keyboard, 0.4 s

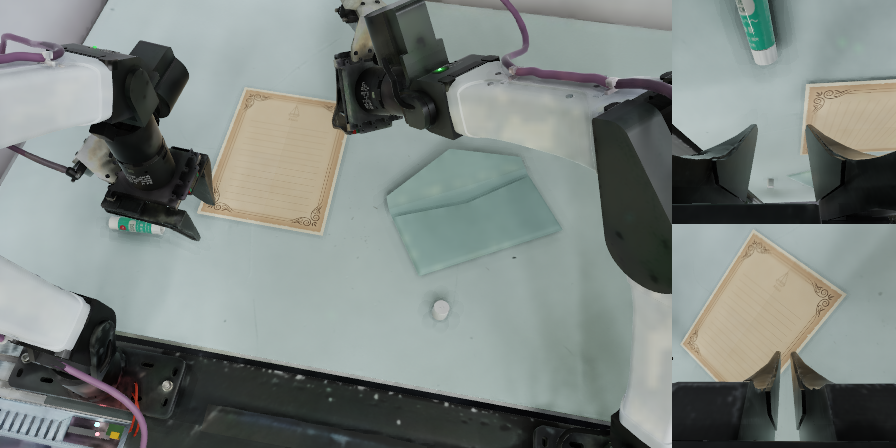R 9 599 519, -49 63 60, 86 24 45, 10. L -186 639 384, 1 100 2, 25 -2 97, 49. Camera 689, 0 87 50, 100 0 0

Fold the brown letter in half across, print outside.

R> a20 f17 w30 k3 e1 x10 L> d46 f2 i1 e3
